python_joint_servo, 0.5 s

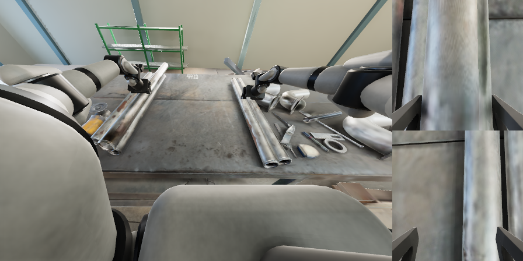R joints -78 30 -75 -46 104 34 8, 684 -269 121, 63 4 -77, -2 -100 -7, 65. L joints -65 40 -43 -57 72 48 1, 686 349 148, 65 -1 -76, -2 -100 0, 57. Torso joints 649. Base. Camera 64 59 462, 70 -2 -72, 0 -100 2
right.servo_j([-1.362, 0.523, -1.313, -0.811, 1.817, 0.600, 0.134])
right.gripper.move(0.065)
left.servo_j([-1.138, 0.700, -0.757, -0.987, 1.258, 0.834, 0.010])
left.gripper.move(0.057)
torso.move(0.649)
base.move(0.000, 0.000, 0.000)

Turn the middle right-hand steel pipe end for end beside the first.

right.gripper.move(0.066)
left.servo_j([-1.138, 0.700, -0.757, -0.988, 1.258, 0.834, 0.010])
left.gripper.move(0.015)
base.move(0.000, -0.021, 0.000)
